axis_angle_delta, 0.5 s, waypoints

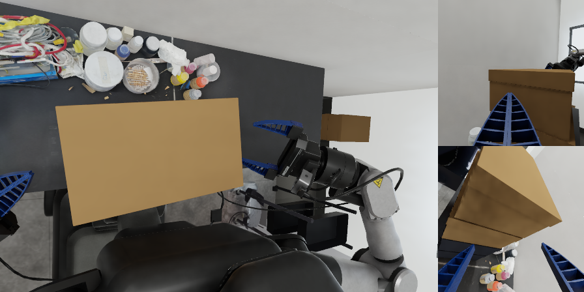R 265 -166 383, 24 87 -42, 79 8 61, 102. L 212 259 392, 58 -73 36, -79 -62 3, 0. Camera 299 199 885, -7 -49 -87, 4 -87 49

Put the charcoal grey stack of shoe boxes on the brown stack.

right position: 0.2 -1.8 0.1; rotation: -0.35 -0.92 0.19 0.2
left position: -0.8 0.9 -1.1; rotation: -0.61 -0.63 0.48 0.4; gripper: 5.2
